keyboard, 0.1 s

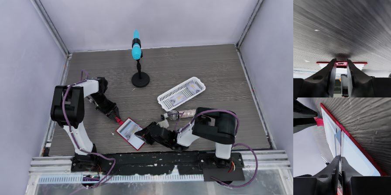R -92 931 335, -67 51 53, 40 86 -32, 3. L -212 939 425, 25 94 -22, 66 0 75, 19. Camera 953, -4 86 51, 100 5 0

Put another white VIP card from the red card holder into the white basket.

R> d4 r1 s3 x3 L> x19
